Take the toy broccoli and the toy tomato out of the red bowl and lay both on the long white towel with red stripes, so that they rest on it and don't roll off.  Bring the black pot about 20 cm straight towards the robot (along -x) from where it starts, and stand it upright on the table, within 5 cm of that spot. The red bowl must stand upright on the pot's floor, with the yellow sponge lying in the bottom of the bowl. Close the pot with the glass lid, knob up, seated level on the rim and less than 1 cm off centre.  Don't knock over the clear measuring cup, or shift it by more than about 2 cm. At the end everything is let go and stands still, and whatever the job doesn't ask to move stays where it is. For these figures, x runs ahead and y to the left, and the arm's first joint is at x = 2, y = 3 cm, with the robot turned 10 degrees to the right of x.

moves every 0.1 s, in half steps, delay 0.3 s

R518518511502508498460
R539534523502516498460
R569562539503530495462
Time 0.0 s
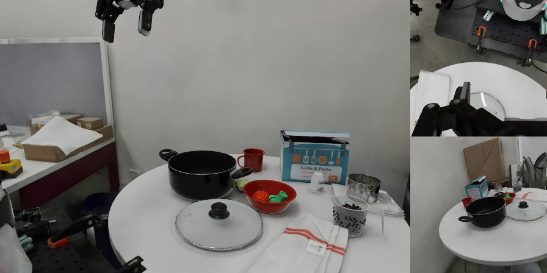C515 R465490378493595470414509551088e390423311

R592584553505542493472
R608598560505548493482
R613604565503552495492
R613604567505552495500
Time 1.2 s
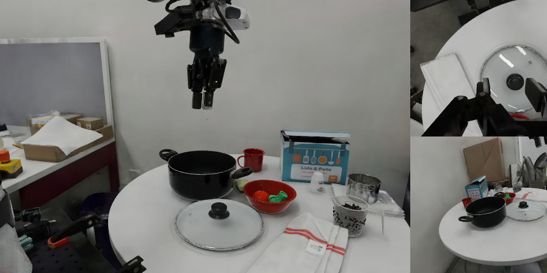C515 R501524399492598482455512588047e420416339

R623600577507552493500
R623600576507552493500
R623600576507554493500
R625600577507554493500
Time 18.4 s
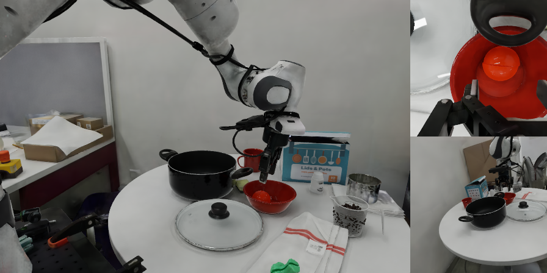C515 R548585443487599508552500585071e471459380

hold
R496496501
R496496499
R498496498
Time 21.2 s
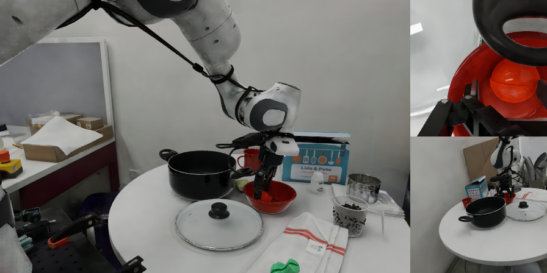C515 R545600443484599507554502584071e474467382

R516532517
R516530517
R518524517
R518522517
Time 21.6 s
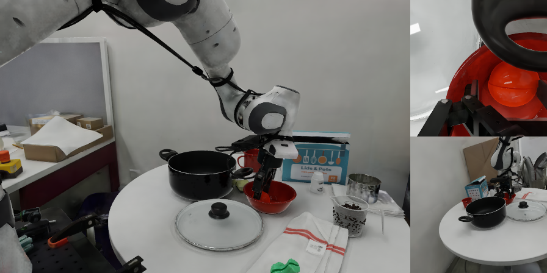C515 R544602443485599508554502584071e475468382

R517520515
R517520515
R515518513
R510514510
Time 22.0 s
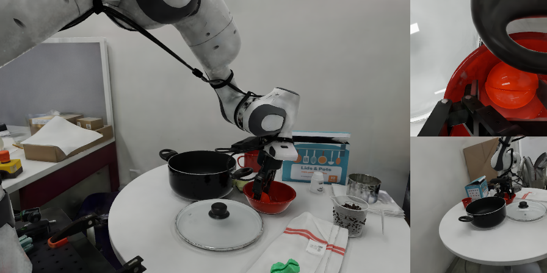C515 R545603443485599508554502584071e475469382

R507508505
R506500501
R504496497
R501494496
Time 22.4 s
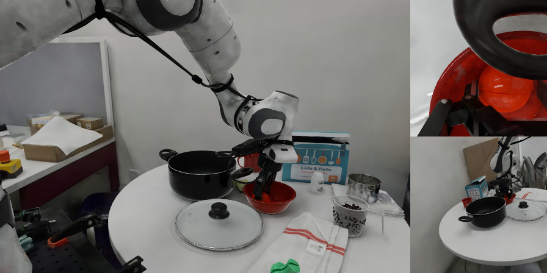C515 R546605445486599509554500584071e475472383

R497496496
R495496497
R495496497
R495496497
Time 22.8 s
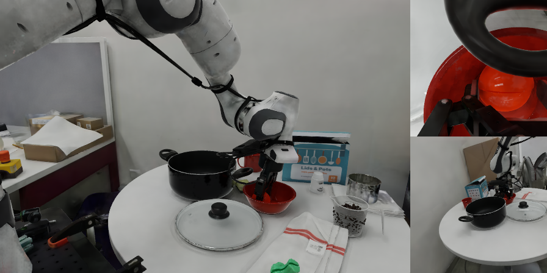C515 R547605446487599509554500584071e475473384

R495496497
R495496497
R495496497
R495496497
R495498497
R495498497
R495498497
R495496497
R495496497
R498496498
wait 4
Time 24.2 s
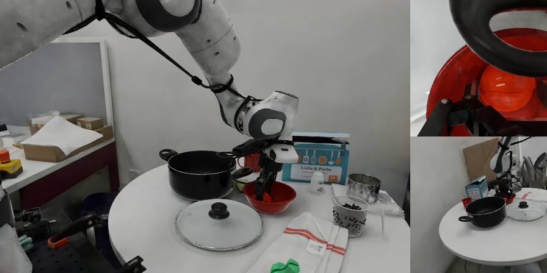C515 R547605445487599508554500584071e475472384

R500502500500500502460
R500502500500500500460
R502502500500500500460
R502502500500500500460
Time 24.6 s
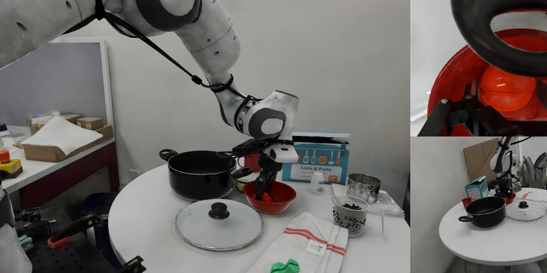C515 R546605445487599508554500584070e475472384

R502502500500500500460
R502502500500500500460
R502502500500500500460
hold
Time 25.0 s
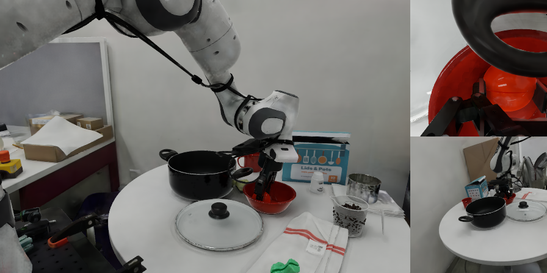C515 R546605445487599508554500584055e475472384

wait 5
R504474499
R506446499
R509404486
R513368475
R512378447
R507402421
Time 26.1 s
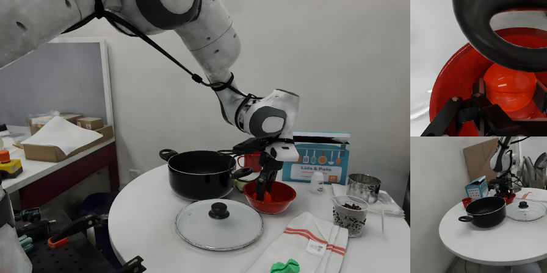C515 R547602445487599508554500584055e475470383

R501434402
R493464424
R493484422
R495494422
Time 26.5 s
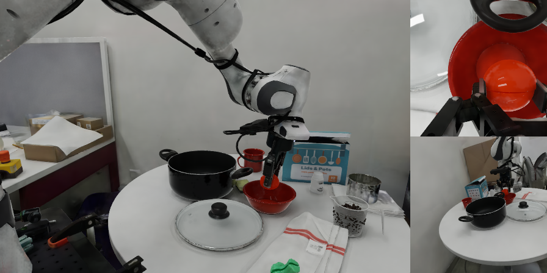C515 R551587439487599508554500584055e473461379

R499498413
R502496430
R504494428
R506492425
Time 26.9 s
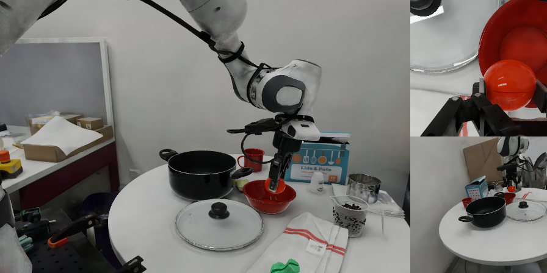C515 R552585427485599507553502584055e473455374

R508494417
R505492434
R507494431
R508494427
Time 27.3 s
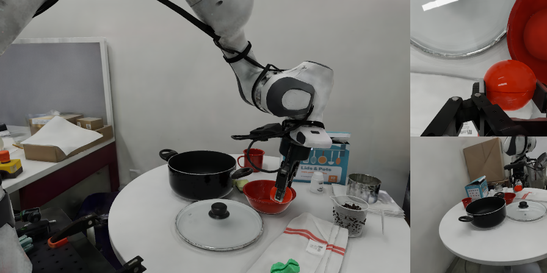C515 R553586415485599507553502585055e474453370

R510496416
R508496435
R508506435
R508518435
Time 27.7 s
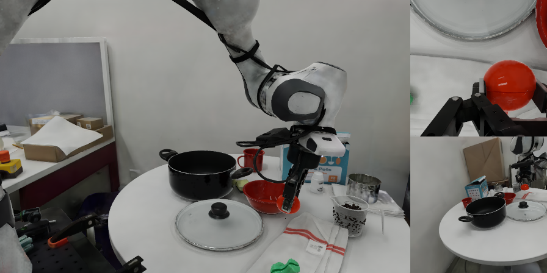C515 R555586403484599507553502585055e474451366

R508524439
R508538449
R509546464
R510550478
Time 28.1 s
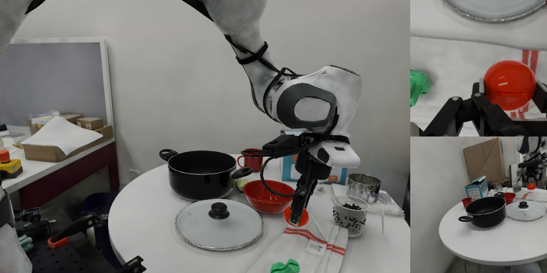C515 R556588392484598507553502584055e476450362

R510544490
R512540498
R513534504
R515530505
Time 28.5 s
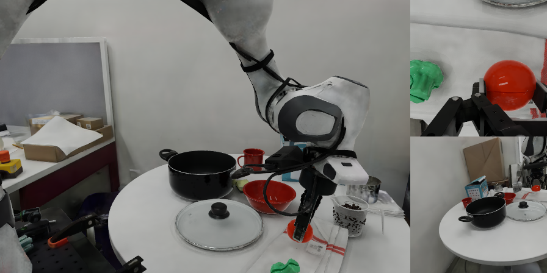C515 R556593385484598508554502584055e477452360

R516528507
R518528509
R518528509
R518528509
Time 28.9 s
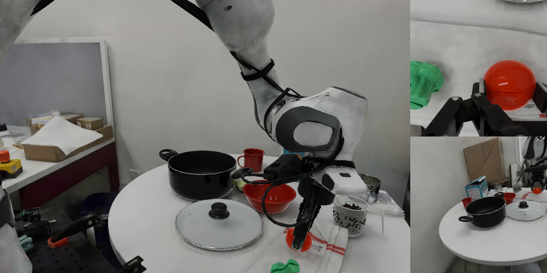C515 R555598384484599507553502584055e479454360

R518524511
R520518510
R520512510503500495490
R520508510503500495490
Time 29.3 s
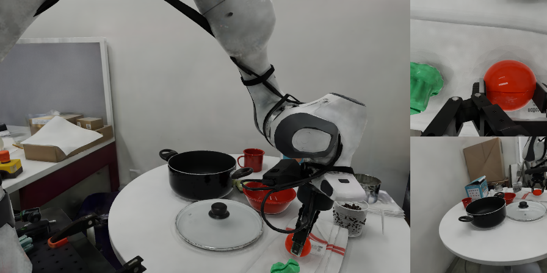C515 R555601384484599507553503584055e480456361

R518506511503500495490
R518508511
R514508509
R509506506502500498518
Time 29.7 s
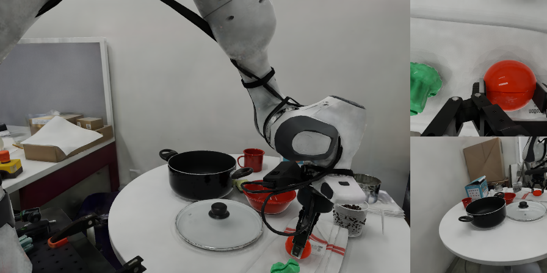C515 R555602384485599507553502585055e480457361

R505504503502500498518
R502500502500500500518
R500500500500500500513
hold
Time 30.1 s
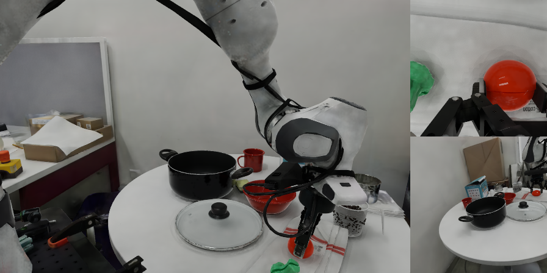C515 R557602385486599508553501585058e481458360

hold
hold
hold
hold
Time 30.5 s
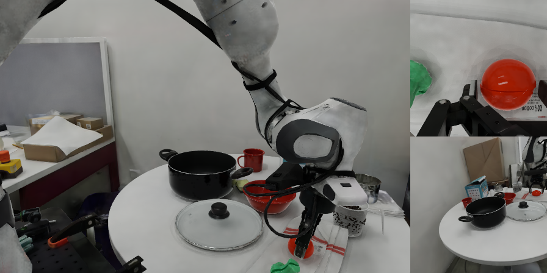C515 R557603385487599508553500585073e481458360

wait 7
R498470498
R498440498
R496408511500500500466
R494384522500498500466
R489392535502484498469
R482412542503470493479
R476442554502456489489
R474464562502450489500
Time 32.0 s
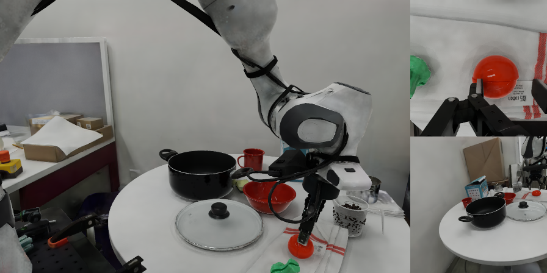C515 R559593388487599510552498585056e479454360

R477476570504448487500
R486482574503446485500
R490482575505446483500
R493482577504446481500
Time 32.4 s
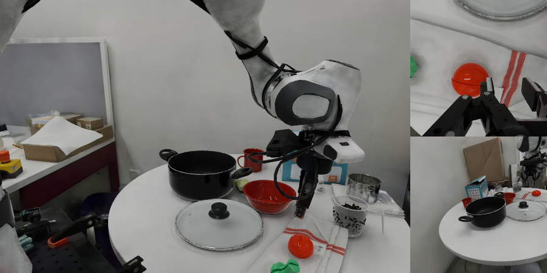C515 R558585398489599512535493593040e475449361

R496486574504446481500
R500492571504446481500
R502510563505454483500
R505528558503460485500
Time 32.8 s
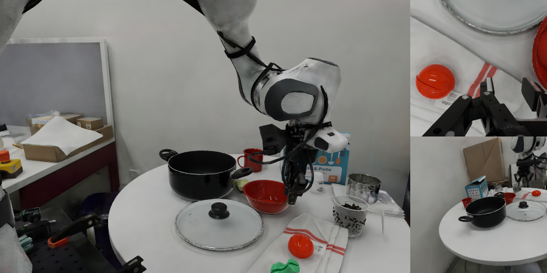C515 R555583411492599514509487599040e474449363

R509550543502474489500
R511562533498484492500
R515562524499492494500
R516550519497496495500
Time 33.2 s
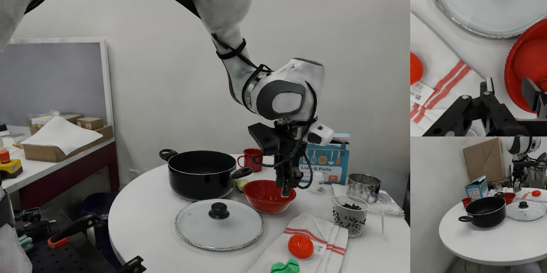C515 R553584420494599516486483598040e474450364

R517540515497496495500
R517532513497496495500
R516526511498498492500
R516524509498498492500
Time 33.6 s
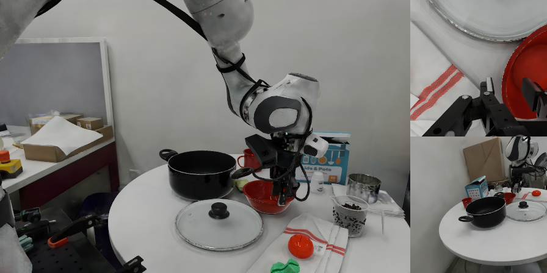C515 R553592423494598516482483597040e477455366

R514524507497498495500
R512522508497498495500
R512522510497498495500
R514518507497498495500
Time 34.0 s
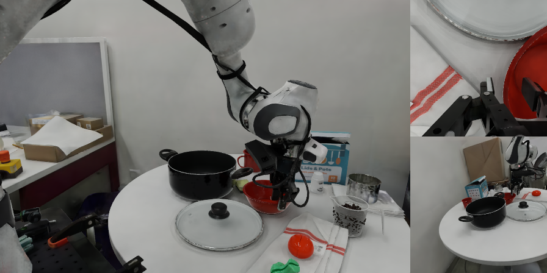C515 R553596424494598516482483597040e478458368

R514514507497498495500
R513508506497498495500
R513504506499498494500
R513502504499498494500
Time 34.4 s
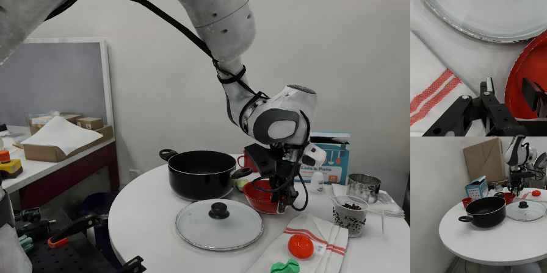C515 R553599425494598516482483597040e479460368

R513502504497498495500
R509504502497498495500
R507504503
R504504501
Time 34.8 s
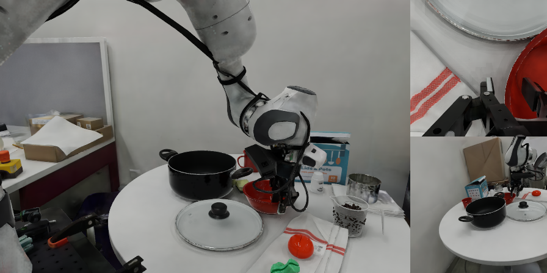C515 R554599425495599516482483597040e479460368

hold
hold
hold
hold
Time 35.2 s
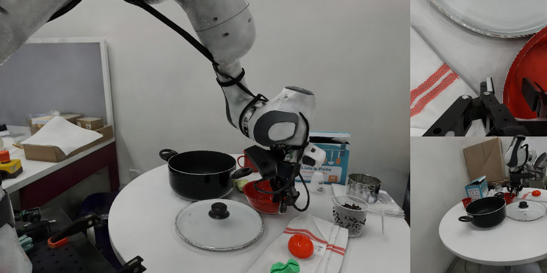C515 R554600426497599516480484597040e479461369

hold
hold
hold
R498498498500500500460
